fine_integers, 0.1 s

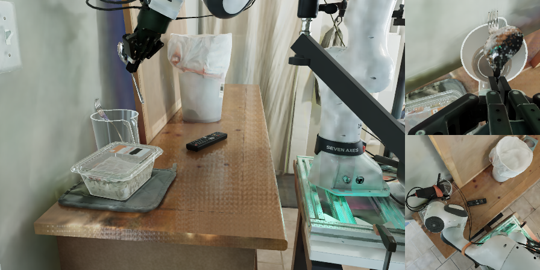R 554 155 262, 52 -12 -85, -36 -93 -10, 6. Camera 215 1003 356, 17 -94 -29, -98 -18 0
55448,15502,26168,29460,-6000,8692,634

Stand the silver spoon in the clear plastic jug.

59775,14364,26599,28792,-3698,10164,0
